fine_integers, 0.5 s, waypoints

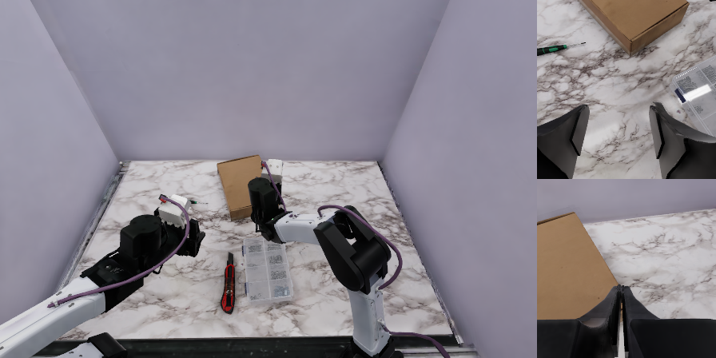R 488 -89 161, 96 -23 -14, -23 -97 6, 0. L 294 148 188, 86 -36 -35, -38 -93 2, 60. Camera -126 -44 816, 70 -3 -71, -2 -100 2
48793,-8909,16110,22294,-1992,19178,0,29390,14772,18827,23648,-4430,16288,5997

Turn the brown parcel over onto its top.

54165,-9780,15056,25523,3698,19060,0,31435,13464,19383,23752,-5800,15539,6016
